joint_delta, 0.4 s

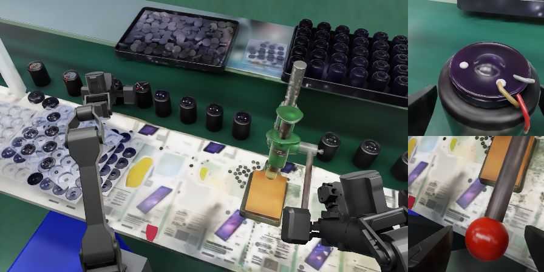R joints 34 52 68 -69 -10 21, 162 -133 253, 38 48 -79, 36 -86 -35, 56. L joints 30 143 99 18 10 5, 591 581 40, 86 29 -43, 32 -95 0, 77. Camera -188 -36 891, 61 21 -77, 32 -95 0

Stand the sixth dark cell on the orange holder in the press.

R500500500500500500501 L500497499500499500468
